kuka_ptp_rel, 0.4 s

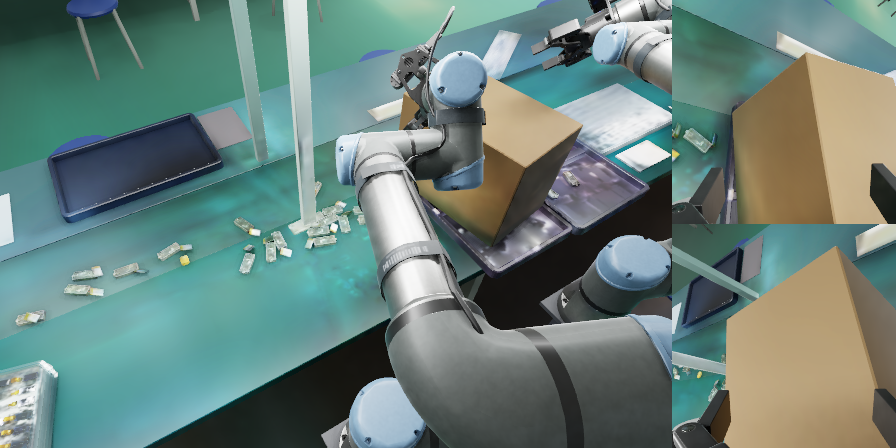R joints -112 -78 -111 -55 137 -1, 459 -420 405, 54 57 -62, 4 -75 -66, 88. L joints -114 -75 -115 -34 81 -43, 419 -69 408, 59 -43 -68, 5 -82 57, 88. Camera -161 495 956, 56 -33 -76, -50 -87 0

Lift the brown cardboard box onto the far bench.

R: PTP_REL {A1 -1.06, A2 -3.11, A3 -1.08, A4 3.67, A5 2.78, A6 0.21}
L: PTP_REL {A1 -8.27, A2 -10.01, A3 3.44, A4 12.51, A5 3.56, A6 -10.68}
